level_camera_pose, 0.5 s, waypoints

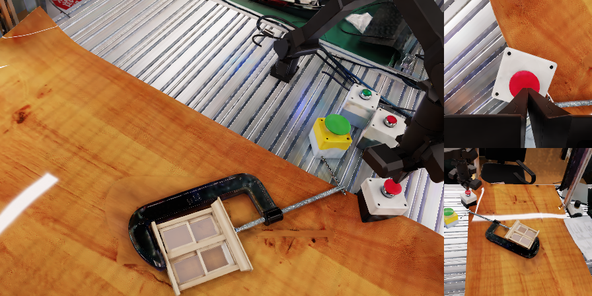R 417 572 390, 6 98 -17, -94 -1 -35, 0. Camera 691, 10 79 60, 99 -12 0
R604643348506598483406499465000

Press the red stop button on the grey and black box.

R605645347506598483407500464000
